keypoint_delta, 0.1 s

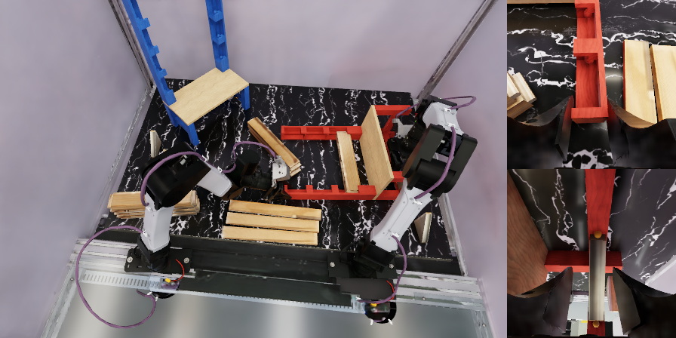R 483 831 471, -4 99 -11, 100 4 0, 48. L 106 866 421, 95 30 -4, -4 -1 -100, 35. Camera 899, -1 86 51, 100 1 0

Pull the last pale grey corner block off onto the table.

R502509490505503494514497494 L500500500501500534499500465
